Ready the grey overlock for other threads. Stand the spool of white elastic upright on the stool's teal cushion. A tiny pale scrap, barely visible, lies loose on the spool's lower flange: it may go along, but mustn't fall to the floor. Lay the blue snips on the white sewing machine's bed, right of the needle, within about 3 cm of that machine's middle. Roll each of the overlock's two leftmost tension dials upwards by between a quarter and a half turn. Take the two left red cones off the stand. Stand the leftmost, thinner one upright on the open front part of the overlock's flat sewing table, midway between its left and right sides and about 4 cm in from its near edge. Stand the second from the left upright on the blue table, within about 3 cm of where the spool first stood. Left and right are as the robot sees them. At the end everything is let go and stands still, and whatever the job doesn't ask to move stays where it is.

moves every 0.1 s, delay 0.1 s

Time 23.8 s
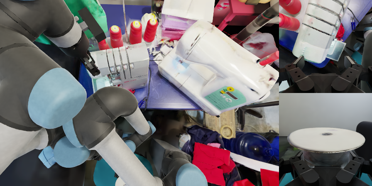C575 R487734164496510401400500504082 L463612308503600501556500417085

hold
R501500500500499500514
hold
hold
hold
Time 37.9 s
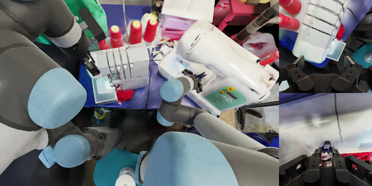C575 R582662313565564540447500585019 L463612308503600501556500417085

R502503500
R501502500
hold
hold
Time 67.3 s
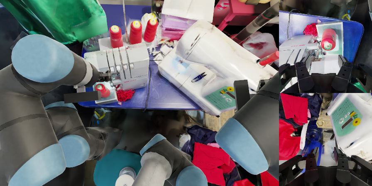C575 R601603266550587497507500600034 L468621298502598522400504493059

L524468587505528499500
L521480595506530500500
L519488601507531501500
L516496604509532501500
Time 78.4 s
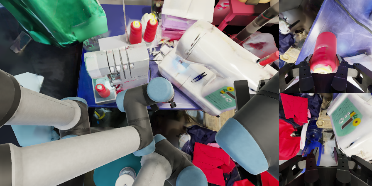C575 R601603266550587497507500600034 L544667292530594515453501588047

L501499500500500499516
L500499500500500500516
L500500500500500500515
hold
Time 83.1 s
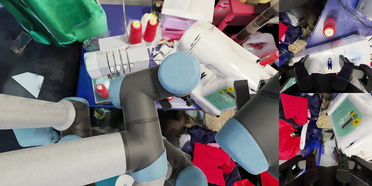C575 R601603266550587497507500600034 L548627288531594515453501588064

hold
hold
hold
hold
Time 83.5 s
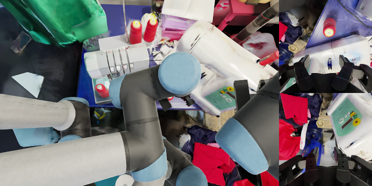C575 R601603266550587497507500600034 L548627288531594515453501588064

hold
hold
hold
hold
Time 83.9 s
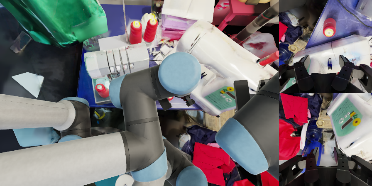C575 R601603266550587497507500600034 L548627288531594515453501588064

hold
hold
hold
hold
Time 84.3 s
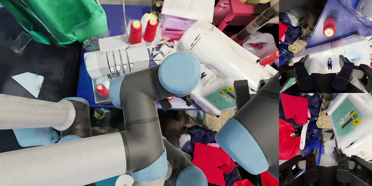C575 R601603266550587497507500600034 L548627288531594515453501588064

done
